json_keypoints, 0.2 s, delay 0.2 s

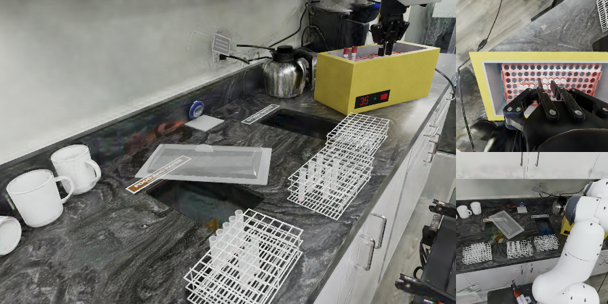R 537 -404 164, 0 0 -100, 37 93 0, 27. Camera 105 671 414, 66 -57 -49, -68 -73 -7
{"arm": {"points": [536.8, -404.6, 284.1, 527.9, -425.8, 164.0, 545.2, -382.3, 164.1]}}

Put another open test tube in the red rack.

{"arm": {"points": [517.1, -323.4, 356.3, 509.6, -346.3, 236.4, 524.2, -301.9, 236.2]}}
